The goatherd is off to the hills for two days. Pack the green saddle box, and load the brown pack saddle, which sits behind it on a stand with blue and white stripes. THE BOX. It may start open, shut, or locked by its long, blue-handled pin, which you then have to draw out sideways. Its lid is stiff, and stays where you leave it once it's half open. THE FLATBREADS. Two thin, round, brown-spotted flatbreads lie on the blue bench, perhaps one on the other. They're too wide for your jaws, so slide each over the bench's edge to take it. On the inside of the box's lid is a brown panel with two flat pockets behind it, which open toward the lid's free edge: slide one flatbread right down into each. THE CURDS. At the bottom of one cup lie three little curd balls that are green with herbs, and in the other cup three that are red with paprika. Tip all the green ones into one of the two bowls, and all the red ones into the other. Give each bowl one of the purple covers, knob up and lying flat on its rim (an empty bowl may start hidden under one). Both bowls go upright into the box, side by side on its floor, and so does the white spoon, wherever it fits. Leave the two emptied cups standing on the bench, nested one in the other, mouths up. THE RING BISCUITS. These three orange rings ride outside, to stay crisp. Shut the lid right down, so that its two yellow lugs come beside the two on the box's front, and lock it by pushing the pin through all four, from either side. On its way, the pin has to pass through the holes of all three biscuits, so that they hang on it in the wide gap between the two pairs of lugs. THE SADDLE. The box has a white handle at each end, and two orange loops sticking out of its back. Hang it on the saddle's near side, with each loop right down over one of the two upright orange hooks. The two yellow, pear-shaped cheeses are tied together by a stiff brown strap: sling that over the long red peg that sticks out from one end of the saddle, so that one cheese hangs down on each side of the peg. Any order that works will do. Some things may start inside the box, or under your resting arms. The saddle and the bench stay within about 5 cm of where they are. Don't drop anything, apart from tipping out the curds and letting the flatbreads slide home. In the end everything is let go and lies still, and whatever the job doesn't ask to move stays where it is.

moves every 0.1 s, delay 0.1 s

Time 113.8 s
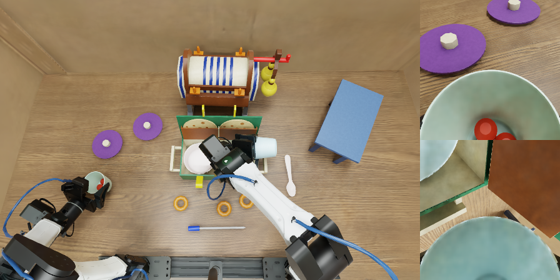C570 R533680308554563556491439578075 L395703282529548583594502466075

R533497498495498525490
R532496500497497526490
R530496500498496526490
R527497500498495527490
R525496501499495527490
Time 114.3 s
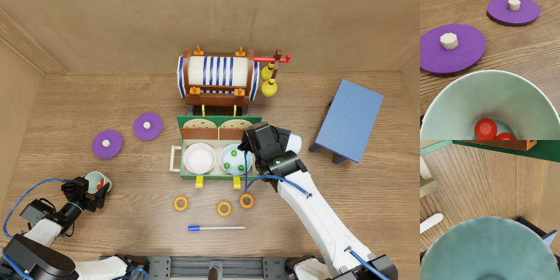C570 R550675311535575556516436575075 L395703282529548583594502466075

R522493503501494528490
R520490505503493529490
R507494501502492522490
R506496502502492522490
R509496506503493525490
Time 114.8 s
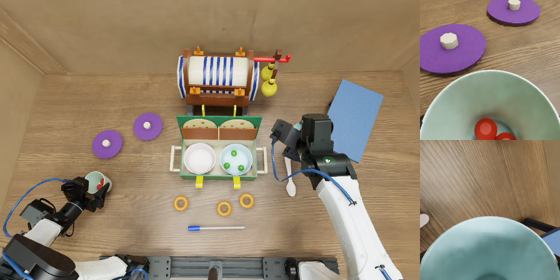C570 R564671315515579559538440571075 L395703282529548583594502466075

R520492508504495528490
R520489510506494530490
R517487512507493531490
R515487512507493532490
R515486512508493532490
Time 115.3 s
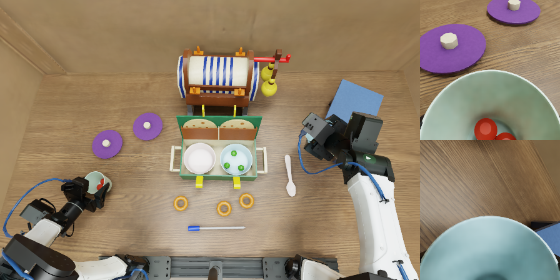C570 R579669318494578563558452565075 L395703282529548583594502466075

R515484511509493532490
R515484510509493532490
R516483510509494533490
R516481510509495534490
R517480510510495534490
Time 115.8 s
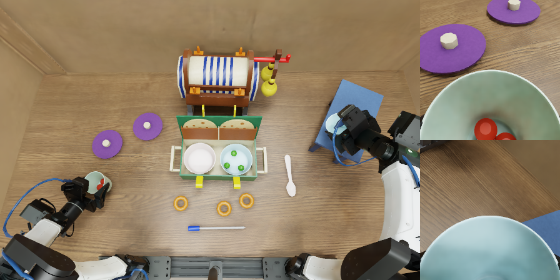C570 R594667323471567569573469561075 L395703282529548583594502466075

R518479510510496534490
R520478509510496535490
R519480507510497533490
R516482506510497531490
R507483503508496524490
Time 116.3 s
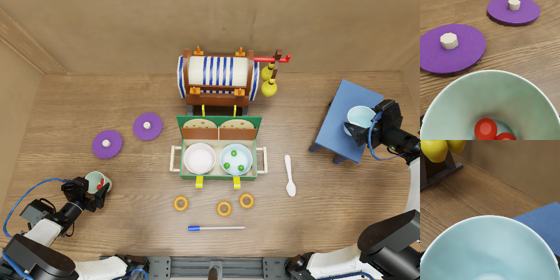C570 R607665328454548575582491556075 L395703282529548583594502466075

R499491499506495518490
R494497497505495513490
R494502495504496511490
R494506494503496511490
R494510492502497511490
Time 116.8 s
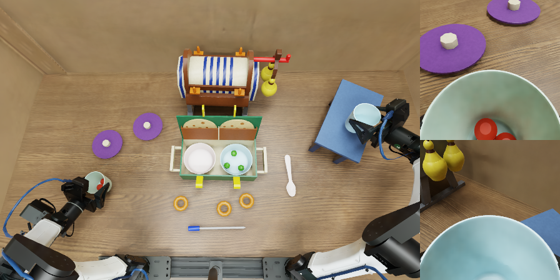C570 R609664330448538576582498557075 L395703282529548583594502466075

R494509492501497510490
R494509494501497509490
R493508496502496508490
R493509497502496507490
R492509496502496507490
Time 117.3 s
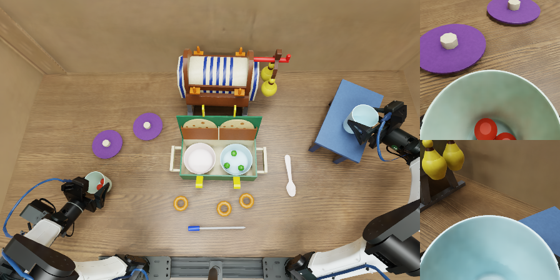C570 R609667330447537577582499557075 L395703282529548583594502466075

R492507495502496507490
R492505494502496507490
R492503494502496508490
R492503493501497508490
R492503493501497508490
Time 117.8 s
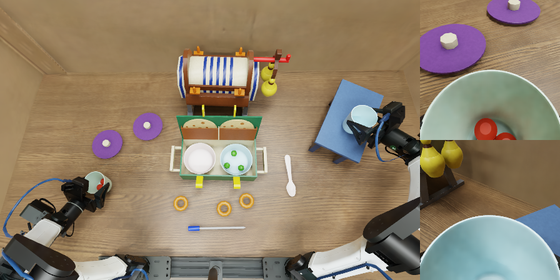C570 R610668331447536577582498557075 L395703282529548583594502466075

R492503493501497508490
R493499495502497506490
R494499497501497504490
R497499498501498503490
hold
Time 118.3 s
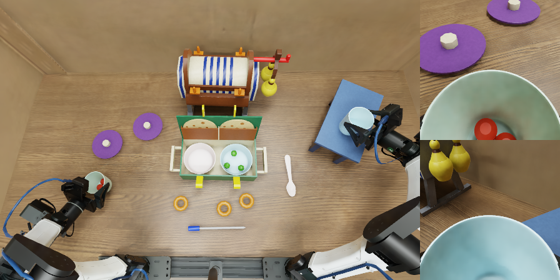C570 R607669329443533576581503559075 L395703282529548583594502466075

hold
hold
hold
hold
R501500500500500499519 L496490502501500502490
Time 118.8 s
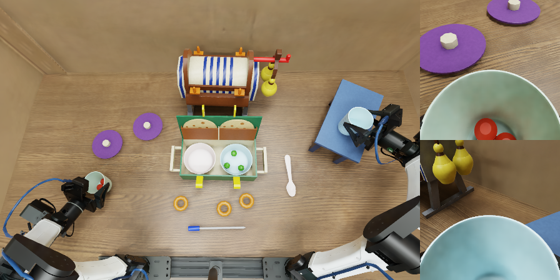C570 R607669329442531575580504560075 L395703282529548583594502466075

R501500500500500499519 L491479504502500504490
R502499500500501499512 L500469505502501505490
L508461507502502507490
L507470507501502506490
L515480507499502505490
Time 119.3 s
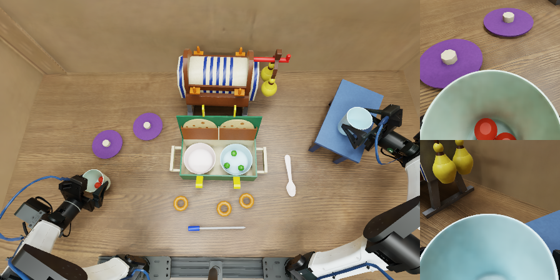C570 R607669329442532575580504560092 L398694282528548583593507464075

L524490508496502505490
L535491509496503506490
L526494506496501505490
L524495507495500506490
L526495509495501509490
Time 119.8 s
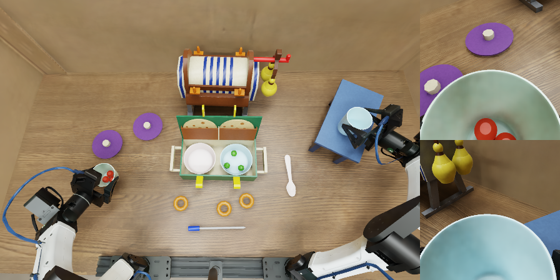C570 R607669329442531575580503560092 L410688286530550581589516457075

L531491512496502511490
L519494509496499509490
L516494509496498509490
L518493512496498510490
L524488515497499512490
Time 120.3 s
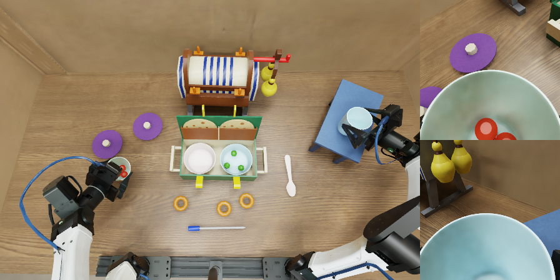C570 R607669329443532575580503560092 L424683290530556577582526449075

L516489513497497510490
L514487513497496511490
L517484515497496513490
L522479519499497515490
L510480517500495513490
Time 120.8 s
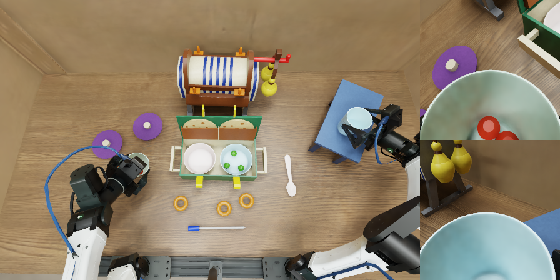C570 R607669329443532575580504559092 L439681293529563572574534441075

L510484517499494513490
L515485519498495515490
L523485521497497516490
L523491523497496517490
L522495523498495518490
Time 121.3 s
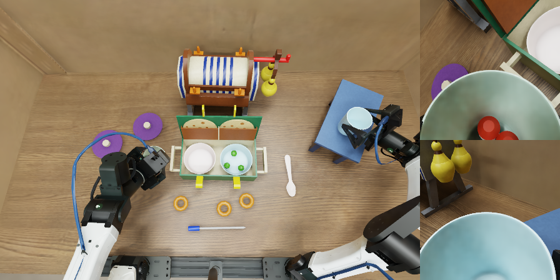C570 R607669329443532575580504559092 L453677297522570568563543435075

L520497522499495518490
L520501522500495520490
L520504523501496521490
L514505520501495519490
L506504517502494520490
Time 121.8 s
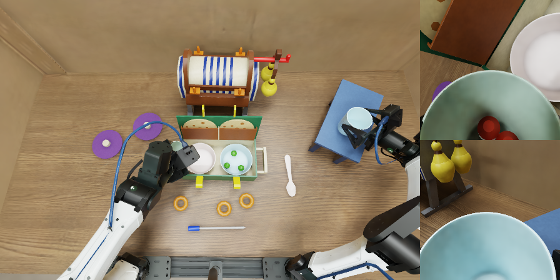C570 R607669329443532575580504559092 L468681302511576564548552429075

L501502516503494522490
L498501515504494525490
L495502513504494527490
L492500512505494529490
L492497512505495530490
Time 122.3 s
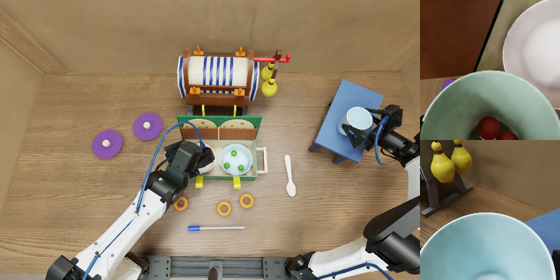C570 R607669329443532575580504559092 L472686303491578562533561428075

L493494513506495530490
L494491513506495530490
L495490512507495530490
L496490512507495531490
L497490511507496531490
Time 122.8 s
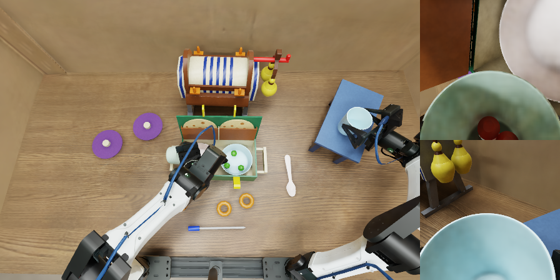C570 R607669329443532576580504559092 L473689303466571562511569428075

L498490512507496530490
L499489511508496529490
L501488512509496529490
L502485511511496528490
L504483512512497527490
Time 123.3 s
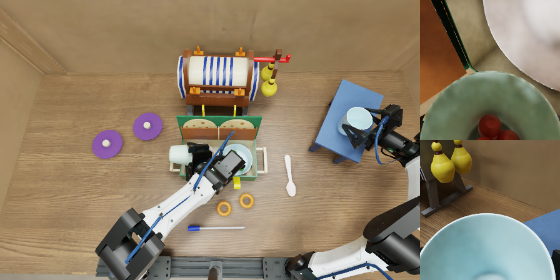C570 R607669329443532576580504559092 L474690303444555561485566427075

L502480510511498527490
L500480509510499528490
L500482509511500522490
L503485511512501514490
L504488510511501508490
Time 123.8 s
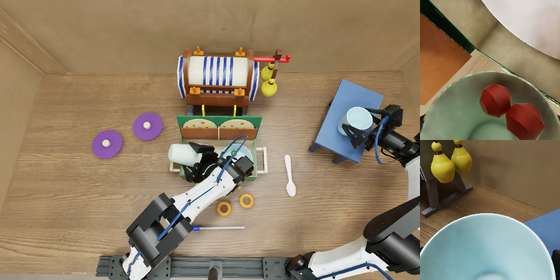C570 R607669329443532576580504559092 L473687303429535561465558426075

L505490510510501505490
L505492510508502504490
L505493509507502504490
L504494509506502505490
L504495508505502504490
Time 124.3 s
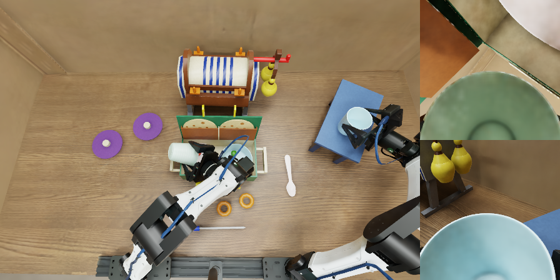C570 R607669329443532576580504559092 L473685304428530562464561429075

L502496505504502503490
L502496503502501502490
L501498501
hold
hold
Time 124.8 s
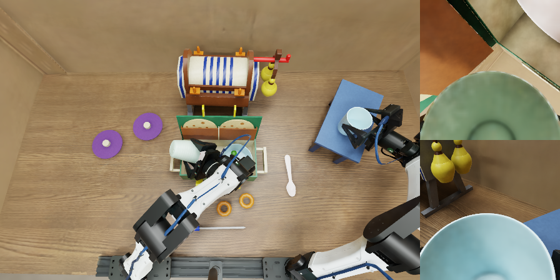C570 R607669329443532576580504559092 L474684306428525565461563432075

hold
hold
hold
L491497497499499494490
L482493495498498488490
L480490491496499482490
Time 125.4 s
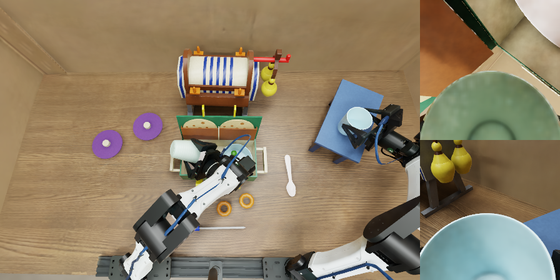C570 R607669329443532576580504559092 L474685305429526565463565433075

L483486490496500478490
L488489486494501477490
L491497481492503477490
L497502475491505476490
L501503470491507475490
